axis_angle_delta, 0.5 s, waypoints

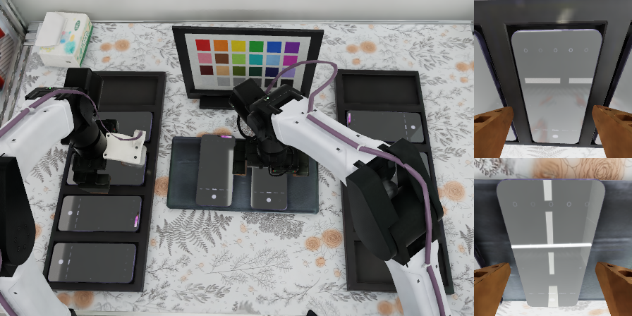R 353 -47 25, -1 -1 -100, -2 -100 1, 96. L 361 297 40, 4 1 -100, -100 0 -4, 89. Camera -6 -3 863, 42 3 -91, 2 -100 -2

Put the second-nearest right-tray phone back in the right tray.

right position: 0.1 0.1 0.2; rotation: 0.61 -0.79 -0.06 0.2; gripper: 9.7
left gripper: 8.8
